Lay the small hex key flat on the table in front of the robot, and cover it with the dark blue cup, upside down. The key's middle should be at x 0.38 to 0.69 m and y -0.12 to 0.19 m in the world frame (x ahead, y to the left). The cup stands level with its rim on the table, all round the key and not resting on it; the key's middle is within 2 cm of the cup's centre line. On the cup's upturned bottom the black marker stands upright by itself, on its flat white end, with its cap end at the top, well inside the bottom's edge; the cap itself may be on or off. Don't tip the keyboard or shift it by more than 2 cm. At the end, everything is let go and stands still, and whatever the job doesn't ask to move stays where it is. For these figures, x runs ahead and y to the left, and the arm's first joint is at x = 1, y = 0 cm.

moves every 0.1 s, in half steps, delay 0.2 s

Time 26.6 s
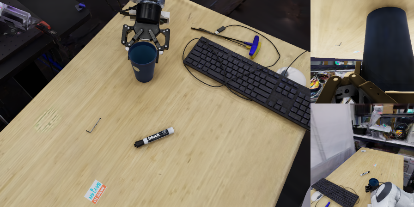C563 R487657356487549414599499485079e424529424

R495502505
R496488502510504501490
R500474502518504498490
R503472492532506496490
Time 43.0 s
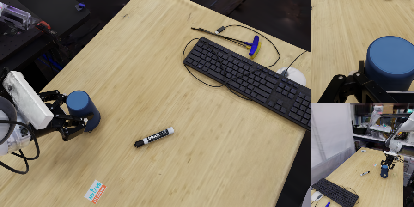C563 R450656323560555558565509425070e381513334

R533474472498504484490
R531474472498504484490
R529474472498504484490
R523480475496504486490
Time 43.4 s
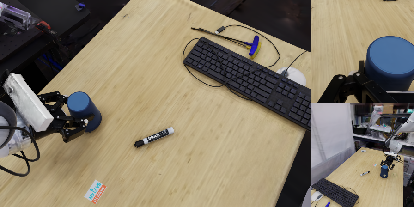C563 R451656322561554559565509425070e380515332

R512488482499504492490
R505496491
hold
R502504504
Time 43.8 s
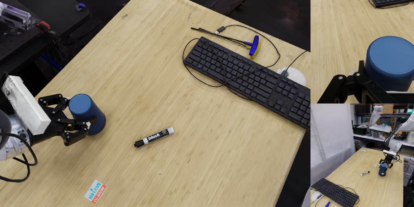C563 R454653319565551557564504423070e379515332

R502504504
R501502504
hold
hold
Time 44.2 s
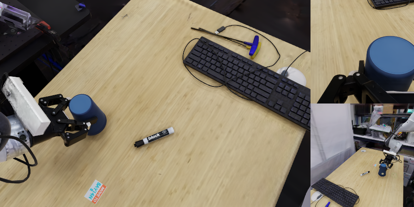C563 R454653319566550557564504423070e379515331

hold
R502516500
R506530501
R506538501
R506544501
R504536499
R504526498
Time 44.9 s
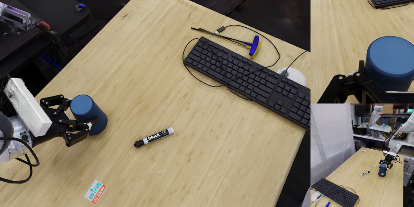C563 R454655319566549557564504423070e379517330

R503516496
R501510496
R501508496
R502508498
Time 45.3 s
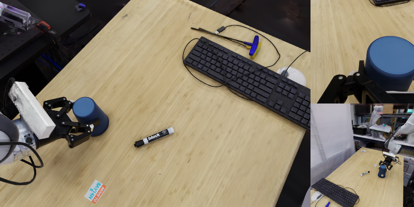C563 R455658319566549557564504423070e379519329

R500506500496500502518
R500504500498500502518
R498504500498500500518
R496504501498500500512
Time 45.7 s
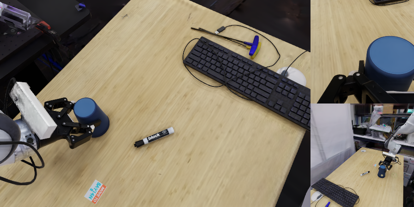C563 R455659319566550557564504423072e380519329

R496502501
R496500501
R496500502
R498498502
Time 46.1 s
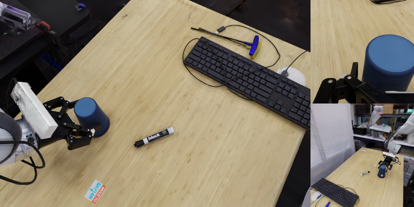C563 R455659319565550556564503423087e380519329

R499498504
R499498504
R499498504
R483466492
R469432478
R451392464
R438358454
R436334458499500508500
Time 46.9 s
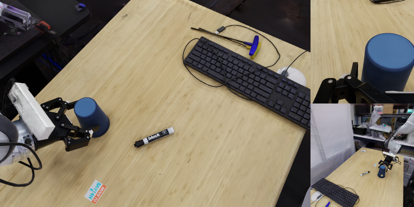C563 R454658317566550556563503423087e379518330

R449370478499500510500
R457368492498502514500
R478368499494504519460
R492356497491506521460
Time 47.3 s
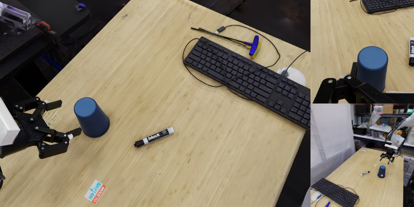C563 R448639308567551553562501421087e375507337

R523356489489508526460
R551362487487508528475
R569412491487508528490
R577462490487508526500
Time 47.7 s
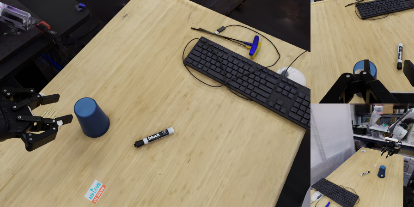C563 R451620304566557548558501419051e373497349

R581500487489506524500
R575536484491506521500
R572554479491506521500
R569570475493508521500
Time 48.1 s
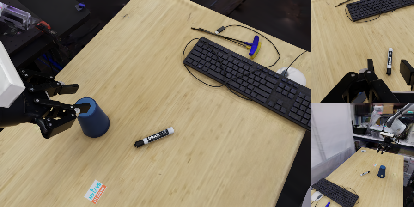C563 R463612304562566541555501416045e376492358

R551558475496506517500
R550564477496506515500
R548570478494506515500
R551580477492508517500
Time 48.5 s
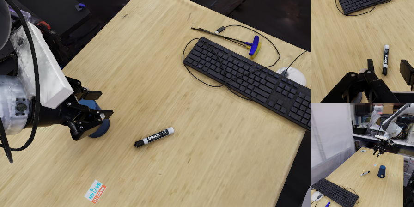C563 R472620304558573536552501414045e381495356

R544562482494506515500
R545568486494506515500
R542572484494506515500
R544582484492508517500
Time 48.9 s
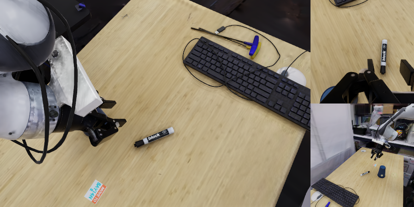C563 R478630303555577532549501413045e387500352

R536564483496506513500
R538570485494506513500
R536576483494506513500
R536582483492508515500
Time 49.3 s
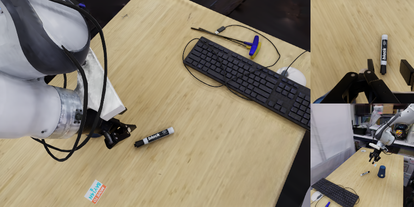C563 R482641304551581528546501411045e393505349

R532570484494506513500
R530564484496506513500
R526554483495506511500
R524548481495506509500
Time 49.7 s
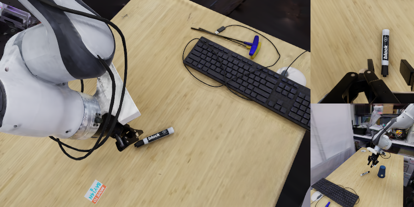C563 R485652305547585524544501410045e399511347

R520542481495506509500
R520536481497504506500
R518528482497504506500
R518524482497504506500
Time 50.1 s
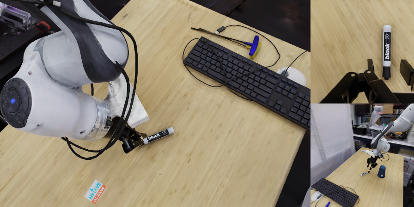C563 R487659305544587522543501410045e403516346

R516522482497504506500
R516522484497504504500
R516522484497504504500
R514518484497504504500
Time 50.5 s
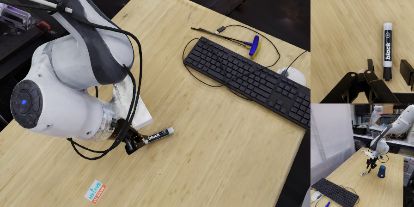C563 R488662305543588521542501409045e405518346

R514512484
R514506482
R512504482
R512502482
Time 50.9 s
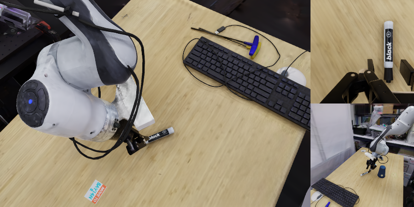C563 R488664305542588520541501409045e406520346

R510502487
R507504491
R503504496
hold
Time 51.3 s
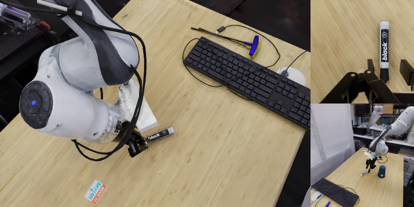C563 R490664304542589519540501408045e407520346

hold
hold
hold
hold
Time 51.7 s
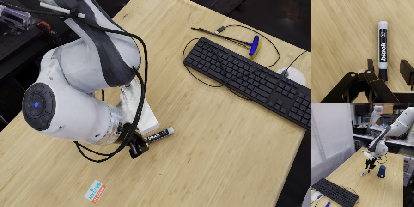C563 R490665303541589519540501408045e407521345

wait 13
R508510503500500500490
R517522506500502500490
R517522504500502500491
R519534504
R518542500
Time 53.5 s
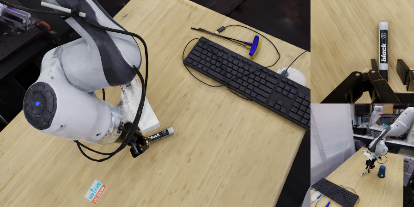C563 R491665304541589519540501408035e407521345

R520546497
R517540494
R517538494
R518534496
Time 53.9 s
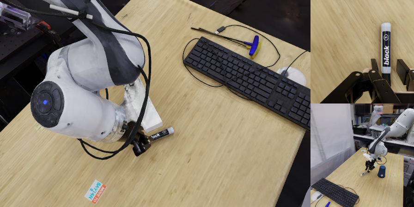C563 R492668305541590518540501408035e409523345

R516534496
R516534498
R516536498
R516532498
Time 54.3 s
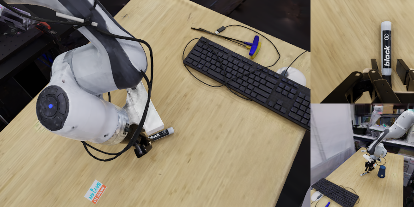C563 R492671305540590518540501408035e410526345

R516526498
R514522496
R514518496
R514516496
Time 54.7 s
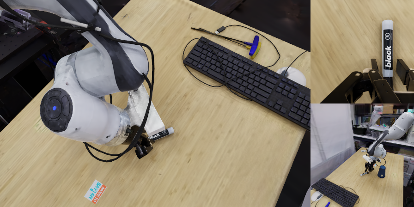C563 R493673305540590518540501408035e411527344

R512514498
R508512499
R504506498
hold
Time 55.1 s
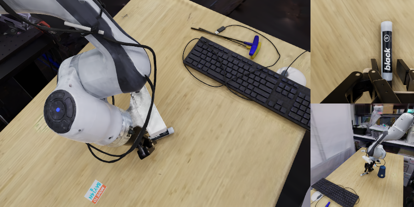C563 R494675305541590518540501408035e411529344

R500496498
R498494500
R498494500
R496494502
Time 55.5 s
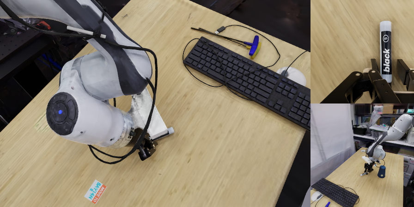C563 R495676304541589518539501408035e412530343

R496496502
R499496504
R499496504
R497496504
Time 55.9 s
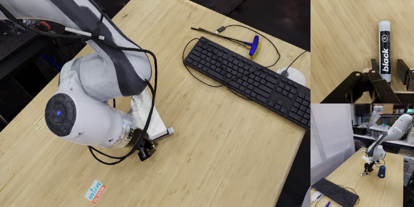C563 R495675304542589518539500408035e411530343

R496496502
R496496502
R496496502
R496496502
R496496502
R496496502
R496496502
R496498502
R494498503
R494498503
R496500502
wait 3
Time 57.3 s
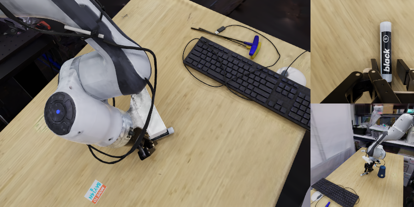C563 R494675304542589518539501408035e411530343

hold
R500500500500502500465
R500500500500502500465
R500500500500500500467
R500500500500500500482
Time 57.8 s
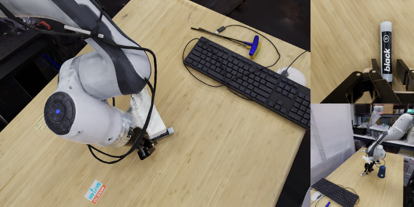C563 R494675304542589518539501408026e411530343

R500500500500500500484
R500500500500500500484
R500500500500500500484
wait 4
R498474500497500506490
R496446501496500513490
R484412504489498526490
R477386511485498538490
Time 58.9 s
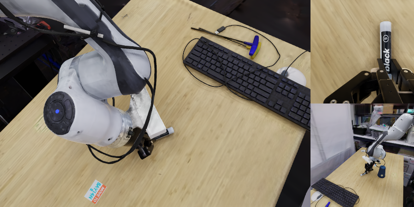C563 R494674304541589518539500408016e411528344

R466370519480498547490
R459366525476498549490
R451370525476498551490
R446378521476498551490
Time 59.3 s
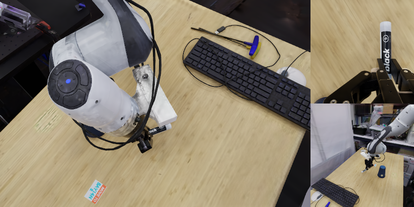C563 R491659304525596512541501409016e413518356

R442384516474498550490
R443388509472498550490
R445388509472498548490
R447388509472498548490
